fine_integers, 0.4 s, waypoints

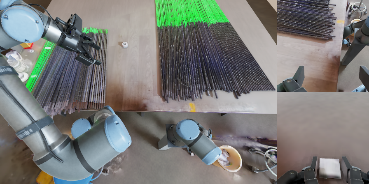R -90 -668 15, -82 -11 -56, -13 99 1, 42. L 265 144 1342, 11 -63 -77, -98 -17 0, 87. Camera -155 -43 1789, 46 2 -89, 1 -100 -2
-9047,-66837,1524,1476,-21613,703,4202,26463,14369,134205,19917,-16718,7291,8718

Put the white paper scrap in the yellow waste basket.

-9047,-66841,1375,1478,-21607,693,4157,26467,14367,134199,19914,-16739,7276,8729
